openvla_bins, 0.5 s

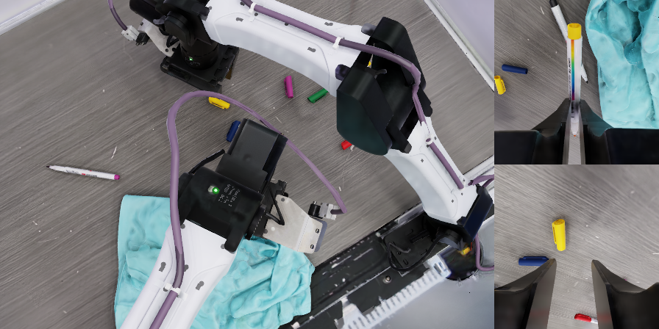R -50 -145 743, -9 16 98, 42 -89 18, 38. L -19 47 650, 19 9 98, -32 95 -2, 9. Camera 759, 0 -19 -98

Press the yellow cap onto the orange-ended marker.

119 134 129 128 128 129 110 126 130 126 130 135 149 0
